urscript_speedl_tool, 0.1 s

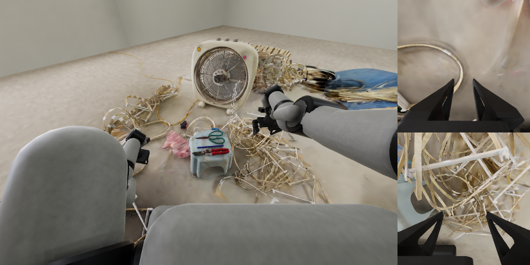R 346 546 526, 0 100 8, 100 0 3, 89. L -312 681 431, 2 99 10, 98 0 -20, 39. Base. Camera 733, 0 72 70, 100 0 0

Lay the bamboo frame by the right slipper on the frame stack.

speedl(in_tool([0.000, 0.000, 0.000, 0.00, 0.00, 0.00]), a=5) # right
rq_move(3) # right
speedl(in_tool([0.005, -0.007, 0.106, 0.02, 0.04, 0.01]), a=5) # left
rq_move(142) # left
set_base([0.000, 0.000, 0.00])
